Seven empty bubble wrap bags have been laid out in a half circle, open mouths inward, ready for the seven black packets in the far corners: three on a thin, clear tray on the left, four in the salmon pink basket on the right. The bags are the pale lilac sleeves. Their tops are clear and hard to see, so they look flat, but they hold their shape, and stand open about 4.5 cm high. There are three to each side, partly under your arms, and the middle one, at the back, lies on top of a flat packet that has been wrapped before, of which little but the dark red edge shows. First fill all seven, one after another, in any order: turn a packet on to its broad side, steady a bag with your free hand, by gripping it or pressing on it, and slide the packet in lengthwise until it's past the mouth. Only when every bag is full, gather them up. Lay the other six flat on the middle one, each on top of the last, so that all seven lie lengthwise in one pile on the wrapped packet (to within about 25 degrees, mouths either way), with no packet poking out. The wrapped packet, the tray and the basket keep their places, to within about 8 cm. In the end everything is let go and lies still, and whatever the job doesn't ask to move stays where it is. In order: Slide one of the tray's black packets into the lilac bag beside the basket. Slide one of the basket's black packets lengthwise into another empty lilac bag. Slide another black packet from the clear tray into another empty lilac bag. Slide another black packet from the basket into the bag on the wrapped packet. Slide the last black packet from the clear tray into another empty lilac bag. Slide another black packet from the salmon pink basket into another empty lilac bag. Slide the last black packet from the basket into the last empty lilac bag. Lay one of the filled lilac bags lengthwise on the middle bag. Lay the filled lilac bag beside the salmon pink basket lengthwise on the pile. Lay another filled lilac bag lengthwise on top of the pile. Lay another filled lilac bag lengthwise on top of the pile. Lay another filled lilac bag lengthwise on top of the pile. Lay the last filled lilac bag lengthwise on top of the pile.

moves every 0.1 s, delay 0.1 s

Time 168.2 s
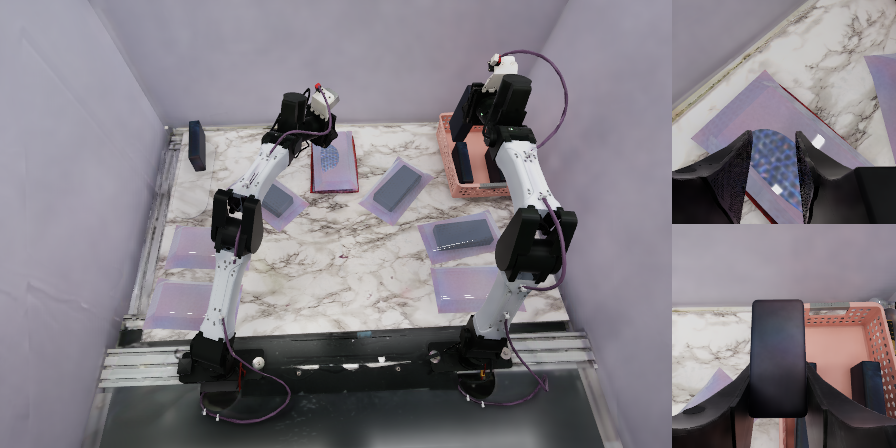C561 R591673436495531595600501505034 L501705444564537567572500431034

R469502481501491497490
R468500481502490497490
R468502480502490497490
R464510473501489496490
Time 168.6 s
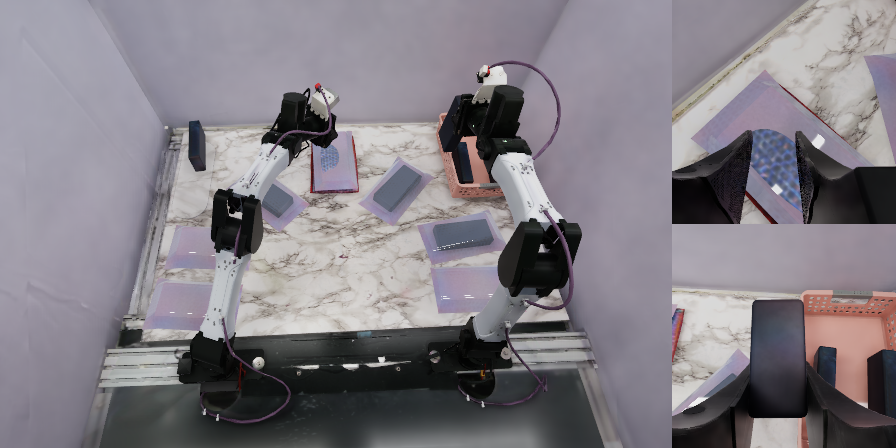C561 R583674428488532594599501513034 L501705444564537567572500431034

R470508480500491497490
R469506480501491497490
R469505480501491497490
R466512473500490497490
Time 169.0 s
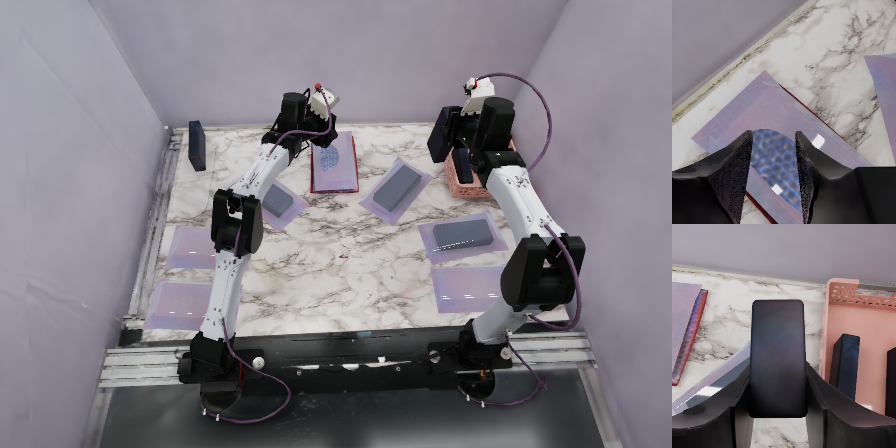C561 R574676420481533592598501520034 L501705444564537567572500431034

R472510479500491497490
R470508479500491497490
R470509479500491497490
R466513473499490497490
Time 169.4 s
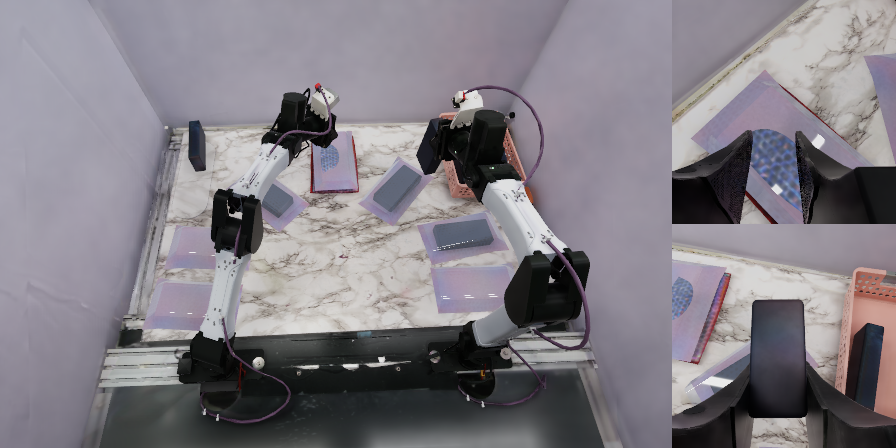C561 R567677411474534590596500527034 L501705444564537567572500431034

R472512479499491497490
R471511479499491497490
R471513478499491497490
R467518472498490496490
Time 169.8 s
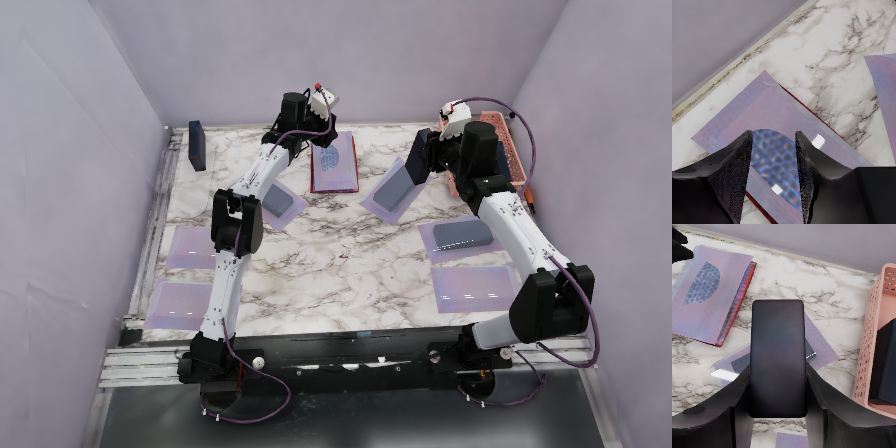C561 R559678403467534588594500535034 L501705444564537567572500431034

R472516478498492496490
R472514478498492496490
R474515477498493496490
R471521471496493496490
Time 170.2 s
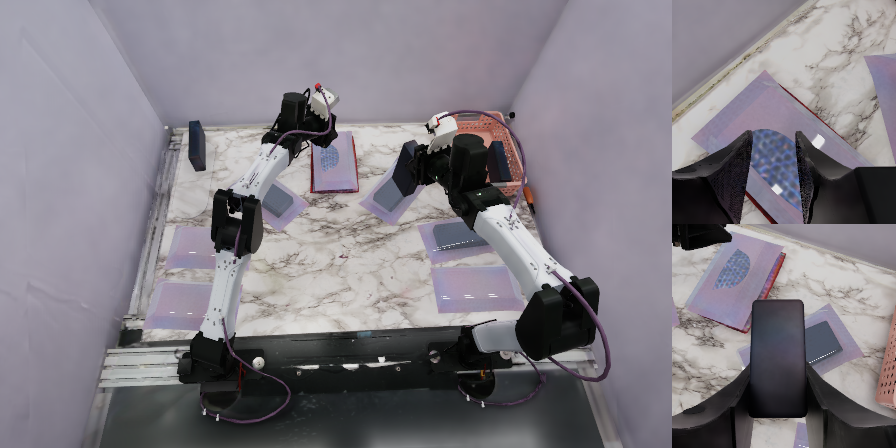C561 R550679394459535584590500543034 L501705444564537567572500431034

R476519477496494496490
R475519477496494496490
R476520477496494496490
R471525471495494495490
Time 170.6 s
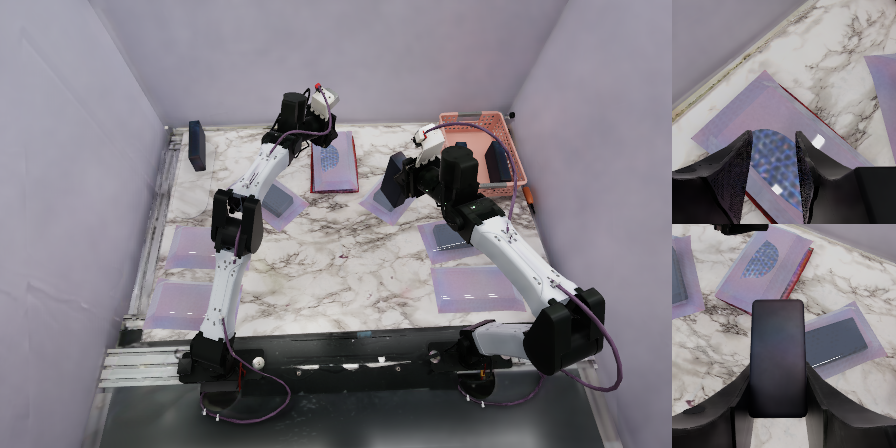C561 R542680386453535581586499551034 L501705444564537567572500431034

R475522476495495496490
R476522476495495496490
R478523476495496496490
R474527471494495496490
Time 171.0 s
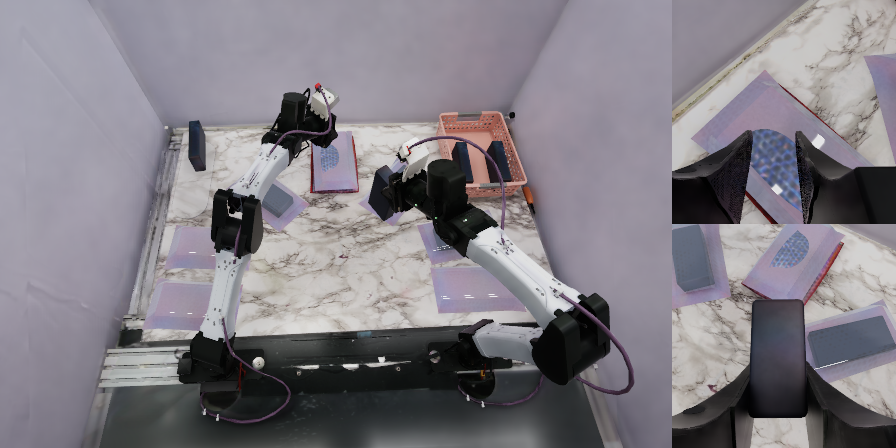C561 R533683378447536576582499558034 L501705444564537567572500431034

R477524477494496496490
R481532481495497497490
R485541485495498497490
R486548485496498496490
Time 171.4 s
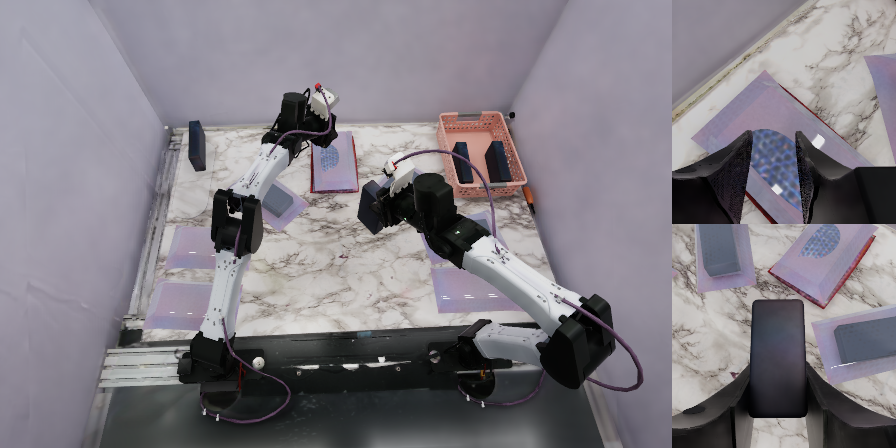C561 R526687369442539571577500563034 L501705444564537567572500431034

R485536489497498497490
R488527497
R492524505
R495529506
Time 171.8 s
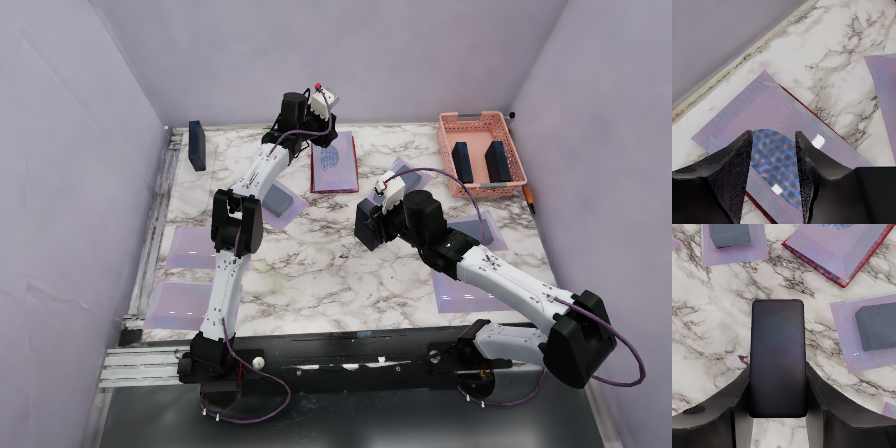C561 R524697364440543568575500566034 L501705444564537567572500431034

R496532506
R495529506
R495525506
R495522505
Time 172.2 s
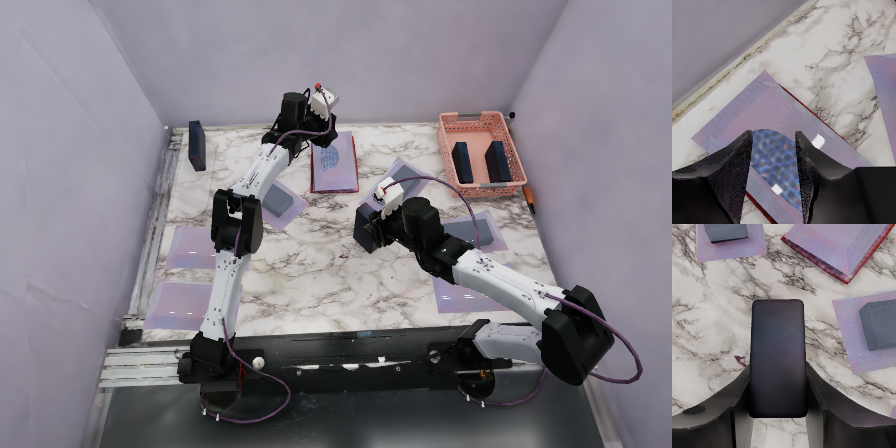C561 R524702364440542568575500566034 L501705444564537567572500431034

R496522505
R496523504
R496525504
R497523503498502498490
